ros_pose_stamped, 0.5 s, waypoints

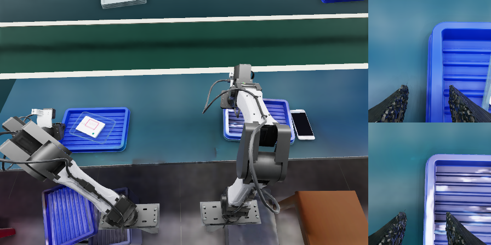R 407 -219 123, 47 -2 -88, -11 -99 -4, 44. L 372 522 35, 73 2 -68, 0 -100 -3, 45. Camera -100 -16 846, 50 -1 -86, -3 -100 -1
right_pose: {position: {x: 0.4073, y: -0.2189, z: 0.1227}, orientation: {x: -0.968, y: 0.056, z: -0.244, w: 0.006}}
right_gripper: {position: 0.0441}
left_pose: {position: {x: 0.3723, y: 0.5220, z: 0.0349}, orientation: {x: -0.917, y: 0.005, z: -0.398, w: 0.012}}
left_gripper: {position: 0.0450}

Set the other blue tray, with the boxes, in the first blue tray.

right_pose: {position: {x: 0.4073, y: -0.2189, z: 0.1227}, orientation: {x: -0.968, y: 0.058, z: -0.244, w: 0.006}}
right_gripper: {position: 0.0452}
left_pose: {position: {x: 0.3672, y: 0.5145, z: 0.0253}, orientation: {x: -0.921, y: 0.002, z: -0.390, w: 0.003}}
left_gripper: {position: 0.0455}
